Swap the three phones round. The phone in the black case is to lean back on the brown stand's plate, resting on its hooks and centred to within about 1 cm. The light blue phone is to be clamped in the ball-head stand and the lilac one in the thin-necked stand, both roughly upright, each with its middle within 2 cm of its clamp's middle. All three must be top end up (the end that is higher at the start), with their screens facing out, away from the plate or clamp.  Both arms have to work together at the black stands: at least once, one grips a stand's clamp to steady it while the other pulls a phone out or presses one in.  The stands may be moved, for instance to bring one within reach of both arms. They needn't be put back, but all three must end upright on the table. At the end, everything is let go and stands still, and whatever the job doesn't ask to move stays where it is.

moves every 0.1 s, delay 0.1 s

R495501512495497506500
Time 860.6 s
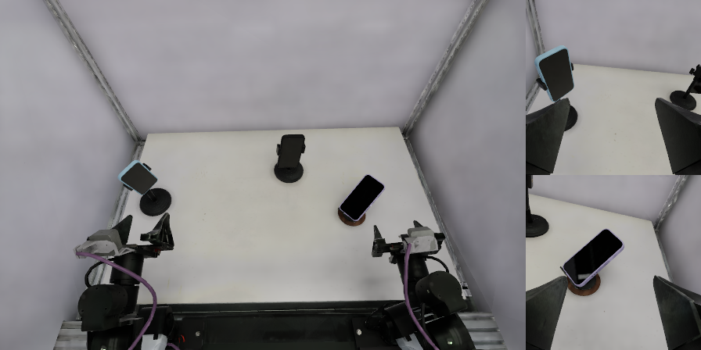C555 R580667327497498600597477502091 L428647325499481598599486498092

R490501524490494511500
R486501534486491517500
R480490538488488521500
R474476538494485524500
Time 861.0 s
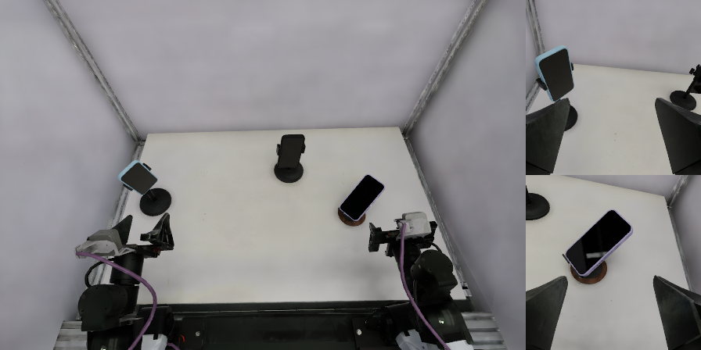C555 R580675333497517599599484506091 L428647325499481598599486498092

R472468539497485525500
R473467540497486524500
R474470540496487524500
R475472540495487523500
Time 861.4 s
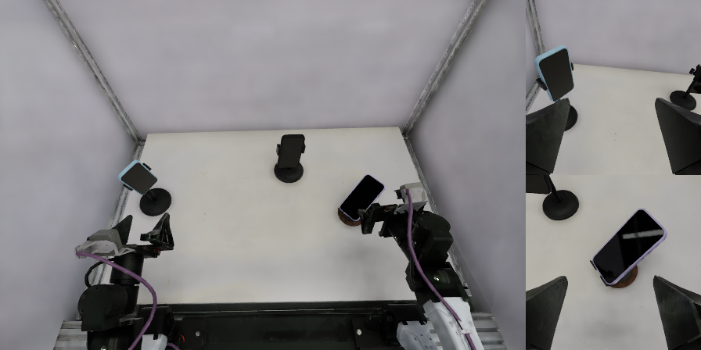C555 R572675346479532593598511518091 L428647325499481598599486498092

R477472540494488523500
R479474540493488522500
R479473540493488522500
R479476539492488522500
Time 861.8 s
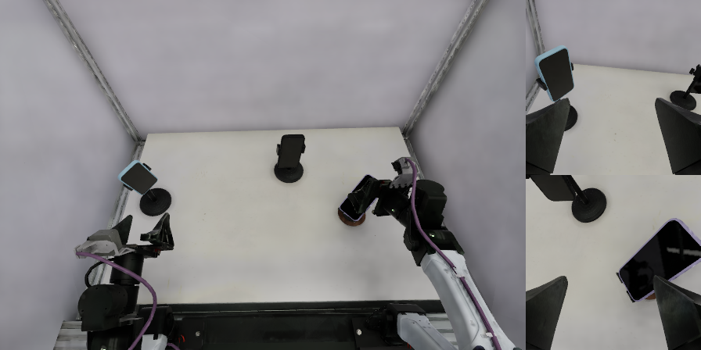C555 R567674358463540584591534523091 L428647325499481598599486498092

R479480538491488522500
R479483537489488522500
R480486536488488522500
R480487535487488523500
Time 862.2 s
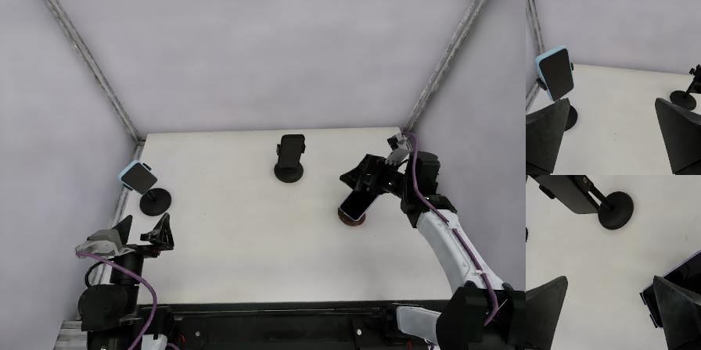C555 R561673369449542575581553526091 L428647325499481598599486498092

R481489533486488523500
R481491532486488523500
R481492532485488522500
R481493531485488522500
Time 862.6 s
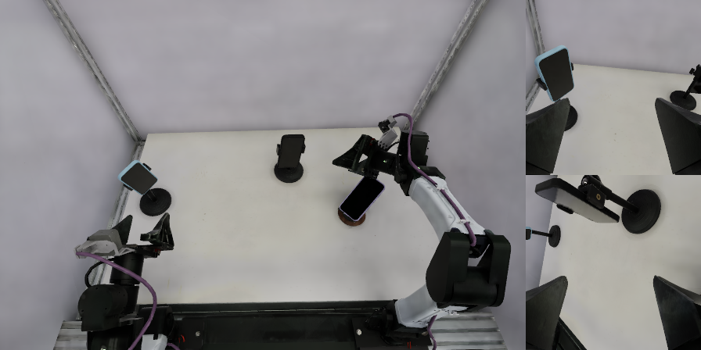C555 R556673381434541563566572523091 L428647325499481598599486498092

R481494531484487523500
R480496530484487523500
R480498529483487523500
R479500528483487523500
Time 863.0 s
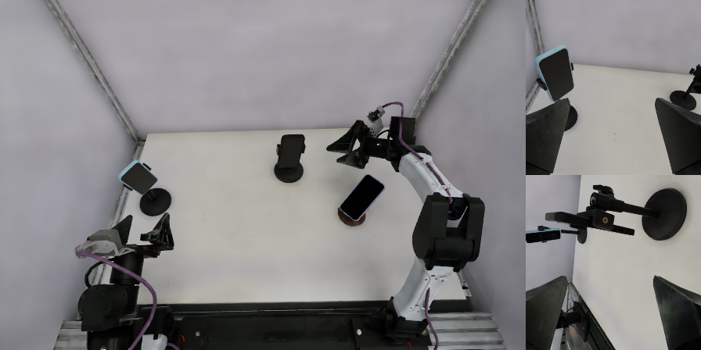C555 R551676394421536550549586515091 L428647325499481598599486498092

R480500528483487523500
R479500525484487522500
R480499521485487520500
R482497515487488518500
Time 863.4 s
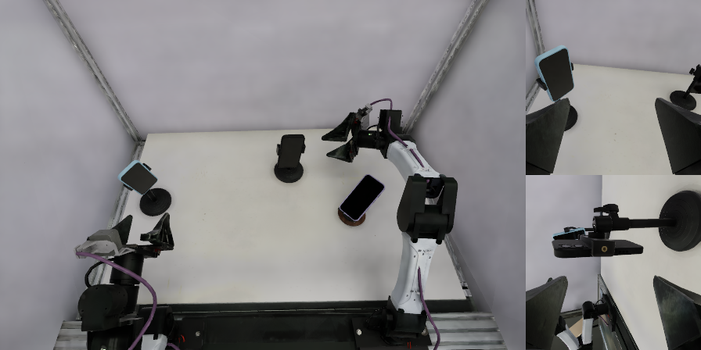C555 R547681405412527538531595504091 L428647325499481598599486498092

R487492506491491513500
R489491504493492511500
R491491504495493510500
R491491507497493509500
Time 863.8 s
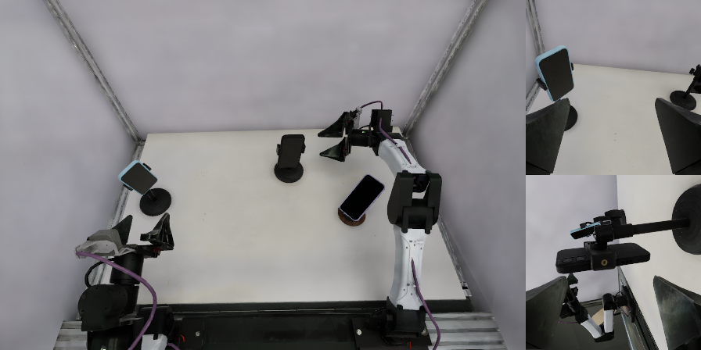C555 R544683409407520530519598494091 L428647325499481598599486498092

R492496506496494508500
R492497505497494507500
R492495505498494507500
R493493505499494506500
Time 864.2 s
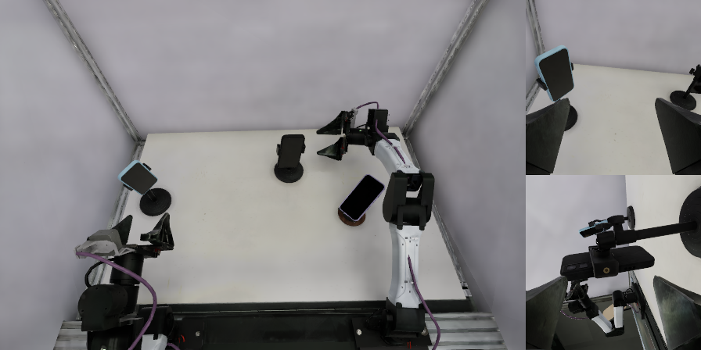C555 R542684412405516526514598489091 L428647325499481598599486498092

R493493505500494506500
R494492503500495505500
R495493500501496504500
R496492498502497503500
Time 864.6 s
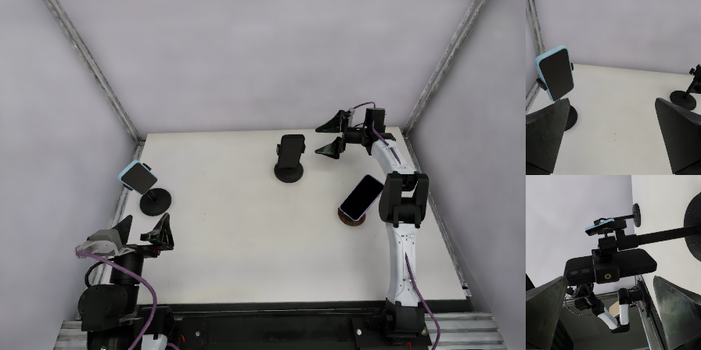C555 R541685414404513524509598485091 L428647325499481598599486498092

R496491498503497502500
R496493497502497501500
R496494496501497501500
R496494496501497501500
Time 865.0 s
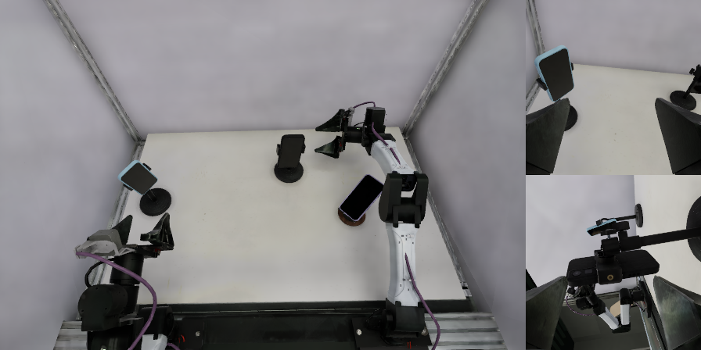C555 R541684415404512524509599486091 L428647325499481598599486498092

R496494496502497501500
R496494496502497501500
R496494496502497501500
R496494496502497501500
R496494496502497501500
R496495497502497501500
R497495498
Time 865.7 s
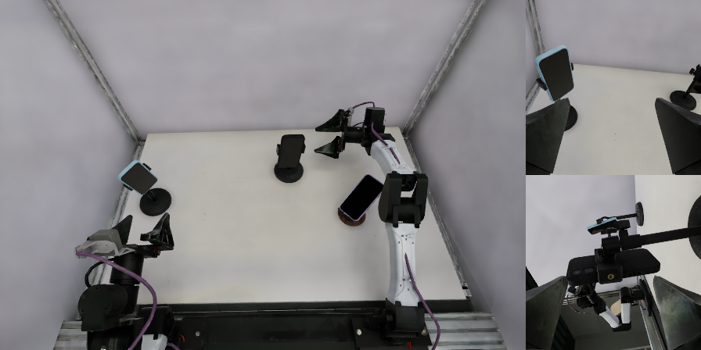C555 R541684414403511523508599487091 L428647325499481598599486498092

R499496499
R501496500
R501497501
R501497501
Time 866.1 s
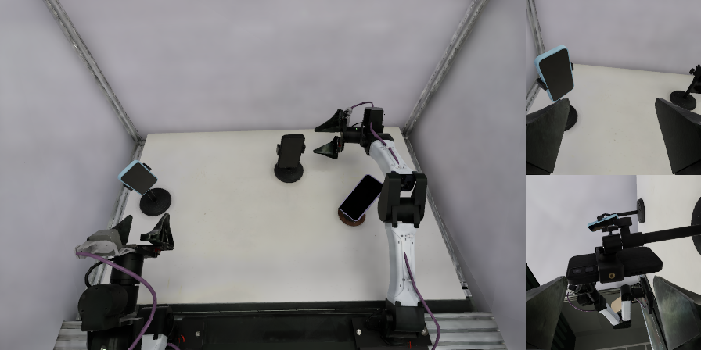C555 R540684413403511521508599487091 L428647325499481598599486498092

R501497501
R501497501
R501497501
R501497501
R501497501
R501497501
R501497501
R493496498
R485495494503499499500
R478494490504499499500
R472491487503499499500
R473483489505500499500
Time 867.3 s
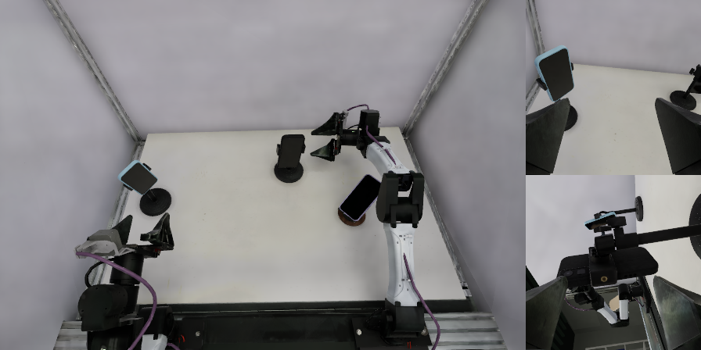C555 R536687411402511519508599487091 L428647325499481598599486498092

R477475494507501499500
R486475498507502499500
R490480501505504499500
R492485501503504499500
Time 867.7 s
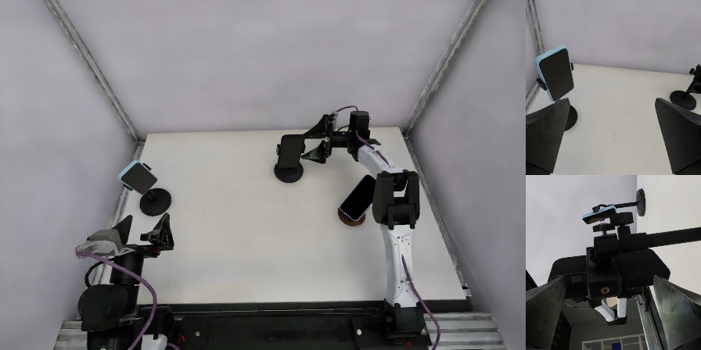C555 R529685408402510516508599490091 L428647325499481598599486498092

R491488501502504499500
R490487501502504499500
R490487501502504499500
R490487501502504499500
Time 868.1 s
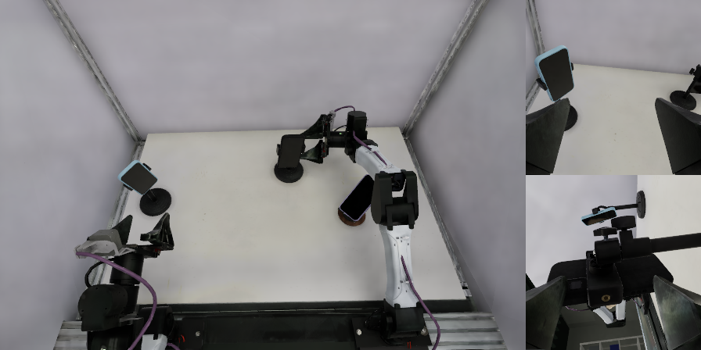C555 R525686408402510516509599491091 L428647325499481598599486498092

R492486501502504499500
R495485501502504499500
R498485501502504499500
R500485501502503499500
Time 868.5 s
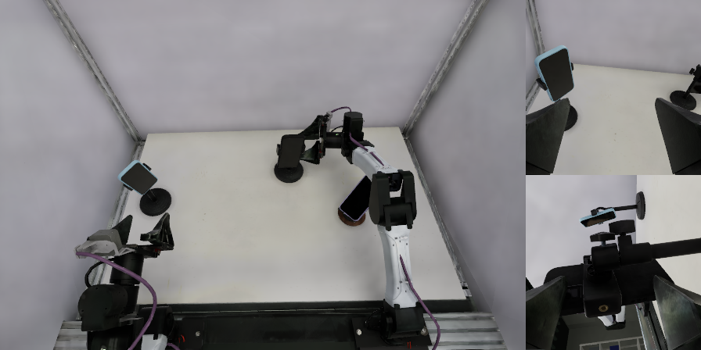C555 R523686408402510517509599491091 L428647325499481598599486498092

R500484501502503499500
R500484501502503499500
R500484501502503499500
R500484501502503499500
R500484501502503499500
R501485500502503500500
R500489500
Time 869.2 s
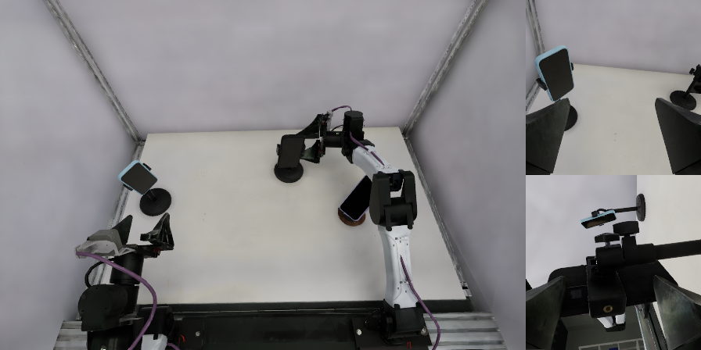C555 R523683408402511519509599493091 L428647325499481598599486498092

R500496499
R500502500
R500505499
R500505499
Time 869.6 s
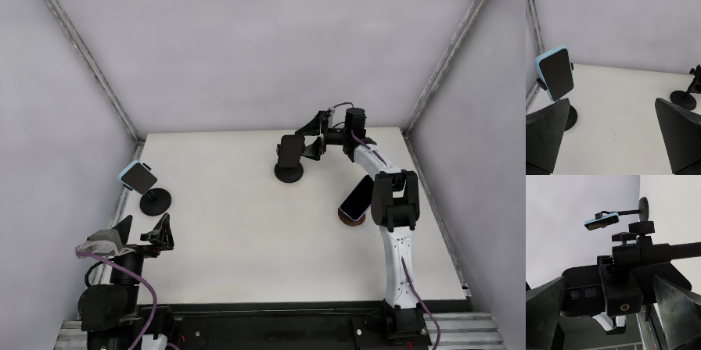C555 R524681408403510520509599493091 L428647325499481598599486498092

R500505499
R500504499
R500503500
R500503500
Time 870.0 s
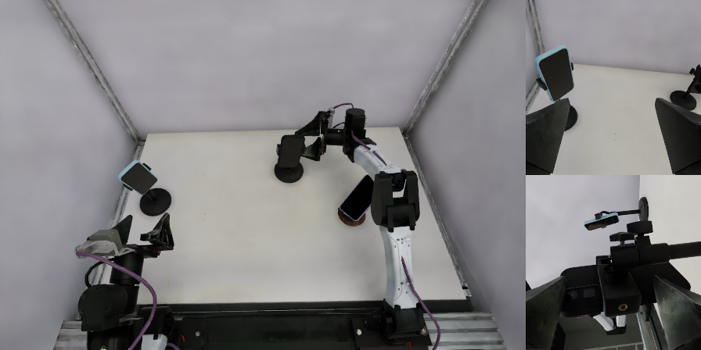C555 R524681408403510520509599493091 L428647325499481598599486498092

hold
hold
hold
R500502500
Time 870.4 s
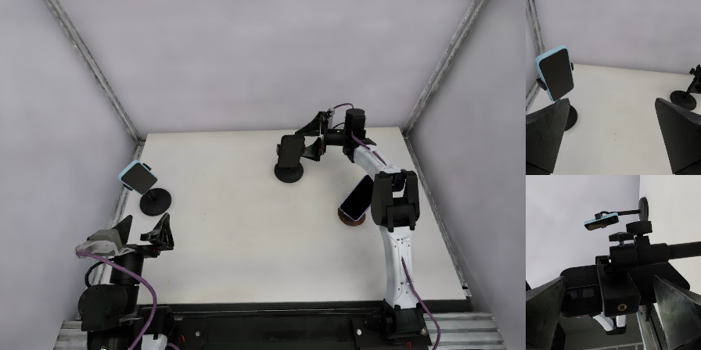C555 R524681408403510520509599493091 L428647325499481598599486498092

R500502500
R500502499
R500502499
R500503496499498500500
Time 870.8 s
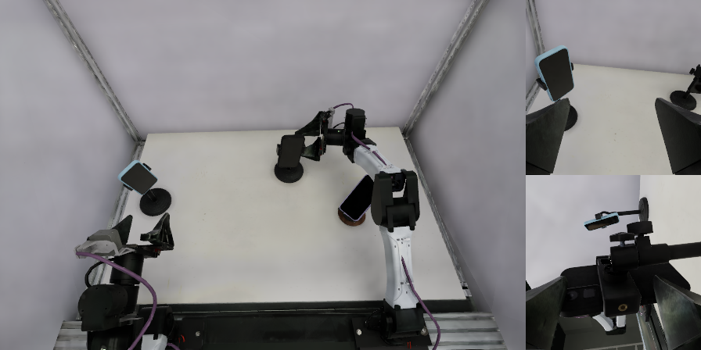C555 R524681408403510520509599493091 L428647325499481598599486498092

R499502494499496501500
R499502494500496501500
R499502494499496501500
R499502494499496501460
R499502494499496501460
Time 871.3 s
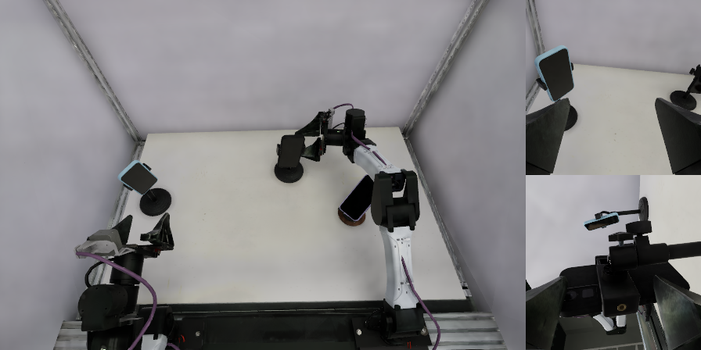C555 R524682408402510520509599493086 L428647325499481598599486498092

R499502495499497501460
R500502496500497501460
R500501496500497501460
R501498497501498501463
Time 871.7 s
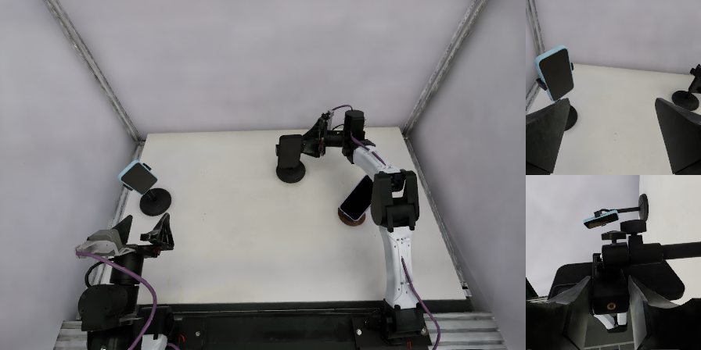C555 R523683407402510518509599491037 L428647325499481598599486498092

R501498498501498501463
R501499498501498501463
R501498498
R501498498
R501499498
R501499498
R501498498
R501499498
R501498498
R501498498
R501499498
R501499498
R501498498
R501498498
R501498498
R501499498
R501499498
R501499498
R501499498
R501499498
R501499498
R500499498
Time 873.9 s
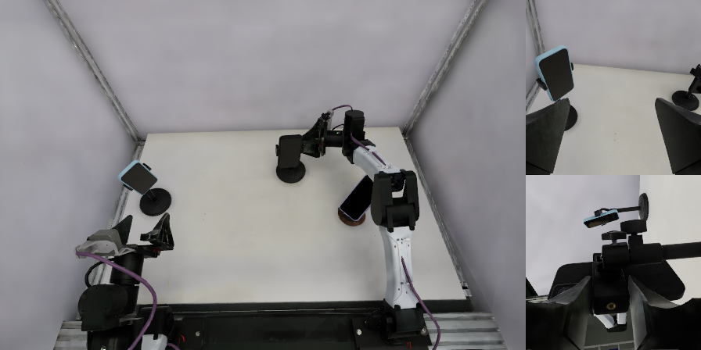C555 R523682407402510518508599492037 L428647325499481598599486498092

R501499499
hold
hold
hold
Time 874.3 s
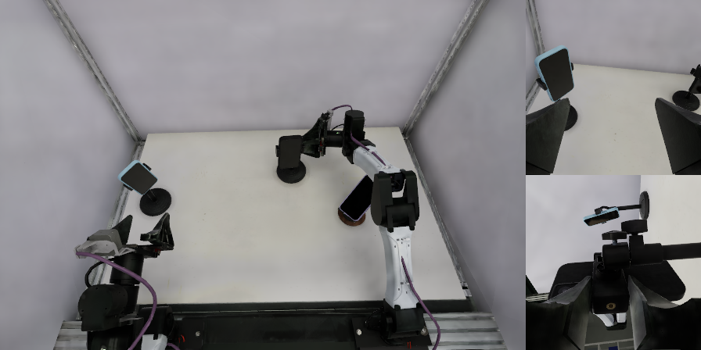C555 R523682406402509517508599492037 L428647325499481598599486498092

hold
R502500501499499501490
R504501501498499502490
R506502501497498503517
R506503502496498504517
R506503502496498504516
R505506504497500502500
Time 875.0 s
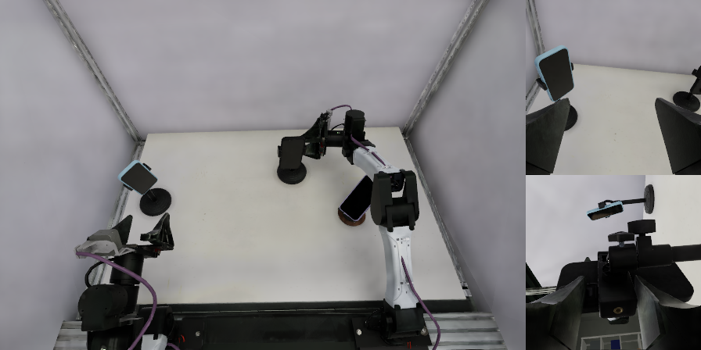C555 R523681405401506513505600492052 L428647325499481598599486498092

R503507505497501501500
R502506505497502500500
R502506505497502500500
R502506505497502500500
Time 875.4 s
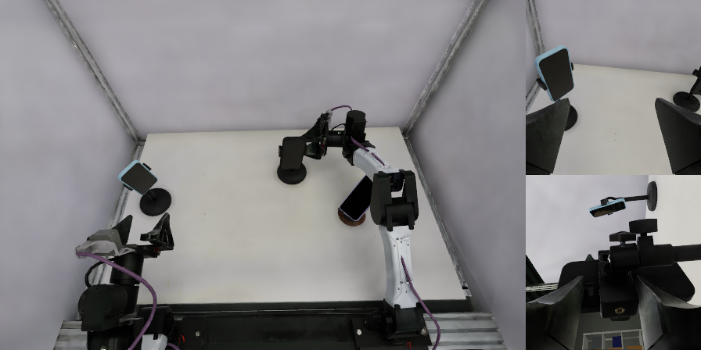C555 R524681405401505512504600491053 L428647325499481598599486498092

R502506505497502500500
R502506505497502500500
R502506505497502500500
R502507505497503500500
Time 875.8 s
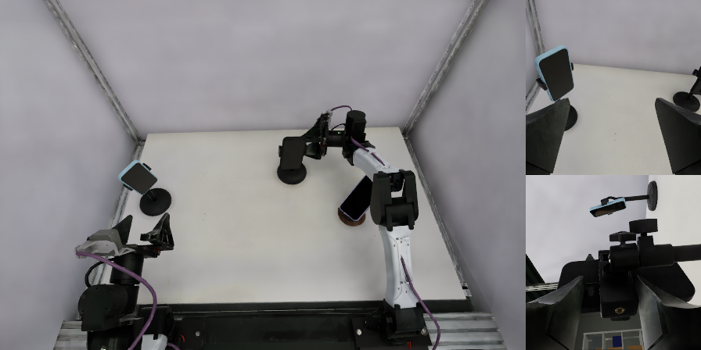C555 R524681405401505512504600491053 L428647325499481598599486498092

R502506505497503500500
R502506505497503499500
R502507505497502499500
R502507505497503499500
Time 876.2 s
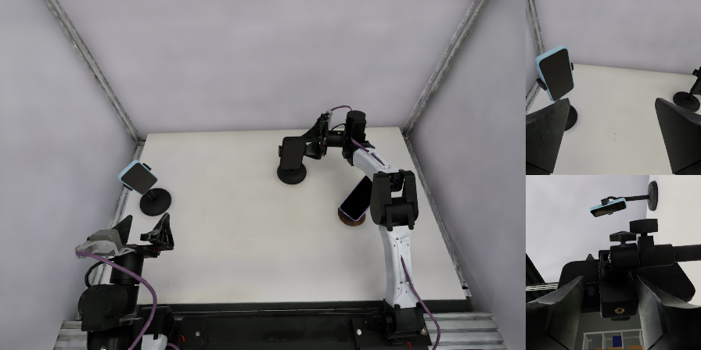C555 R524681405401504512503600491053 L428647325499481598599486498092

R502506505497503499500
R502506506497503499500
R502506506497503499500
R502506506497503499500
R502506506497503499500
R502506506497503499500
R502506506498503499500
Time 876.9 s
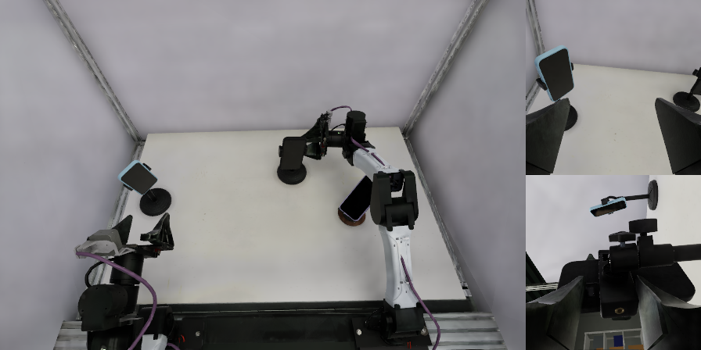C555 R524681405401505511504599490053 L428647325499481598599486498092

R501505505
R500504505
R500504505
R500504505
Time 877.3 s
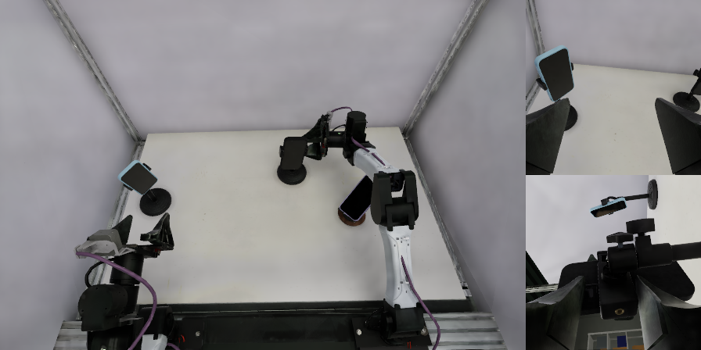C555 R525682405401505512504599488052 L428647325499481598599486498092

R500504505
R499504505
R500506505
R501509505
R501511505
R501511505
R501511505
R501510502
R500510499
R500509497
R501510497
R500507498
R500503499
